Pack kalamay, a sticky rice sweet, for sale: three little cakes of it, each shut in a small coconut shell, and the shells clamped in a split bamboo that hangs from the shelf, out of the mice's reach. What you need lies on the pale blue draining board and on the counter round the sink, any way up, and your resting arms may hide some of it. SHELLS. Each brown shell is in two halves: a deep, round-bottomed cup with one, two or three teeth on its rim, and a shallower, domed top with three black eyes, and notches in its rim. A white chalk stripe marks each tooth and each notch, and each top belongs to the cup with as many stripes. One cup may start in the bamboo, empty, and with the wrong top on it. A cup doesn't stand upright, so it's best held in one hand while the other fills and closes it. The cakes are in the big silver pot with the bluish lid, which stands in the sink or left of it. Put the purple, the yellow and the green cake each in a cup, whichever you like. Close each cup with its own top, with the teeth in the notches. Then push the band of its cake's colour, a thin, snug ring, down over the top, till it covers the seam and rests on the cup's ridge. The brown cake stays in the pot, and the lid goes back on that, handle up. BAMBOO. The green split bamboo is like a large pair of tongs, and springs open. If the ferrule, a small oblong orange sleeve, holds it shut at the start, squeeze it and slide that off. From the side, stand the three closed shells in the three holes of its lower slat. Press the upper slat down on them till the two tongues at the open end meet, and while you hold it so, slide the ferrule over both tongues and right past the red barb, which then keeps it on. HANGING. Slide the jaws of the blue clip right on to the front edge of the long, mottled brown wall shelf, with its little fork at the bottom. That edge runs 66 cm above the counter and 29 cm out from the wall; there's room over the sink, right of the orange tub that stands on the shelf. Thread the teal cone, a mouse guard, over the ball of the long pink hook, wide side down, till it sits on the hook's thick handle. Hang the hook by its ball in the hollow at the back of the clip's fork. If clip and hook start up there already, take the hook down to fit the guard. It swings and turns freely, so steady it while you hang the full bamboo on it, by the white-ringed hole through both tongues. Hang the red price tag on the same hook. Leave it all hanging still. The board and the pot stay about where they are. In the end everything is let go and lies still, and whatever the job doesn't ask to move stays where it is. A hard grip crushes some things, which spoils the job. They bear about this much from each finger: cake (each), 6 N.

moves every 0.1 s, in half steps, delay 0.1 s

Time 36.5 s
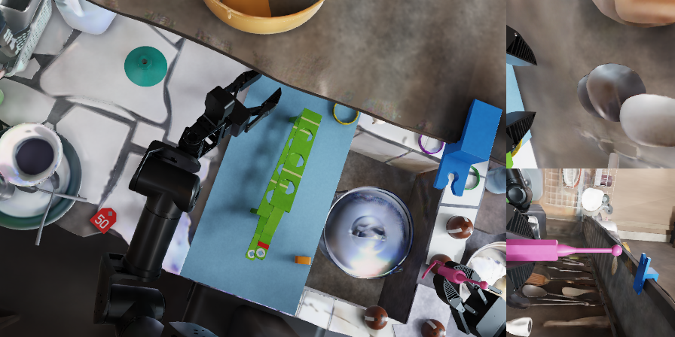C579 R610698234429470564568494573022e628736114 L532750339565527571575487436052e471745214

L321576575485448519500e509502504
L242610553477430523500e510504503
L202630524470420527500e516506502
L293596500477446517500e508502502
L402544489488474505500e506502502
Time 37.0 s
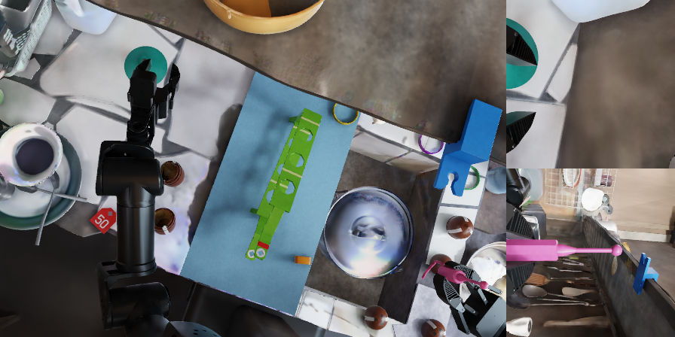C579 R610698234429470564568494573022e628736114 L472777351509551585599499490052e473745215

L456520493495488503500e504502501
L474510495498494501500
hold
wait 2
L499508510
L501514519
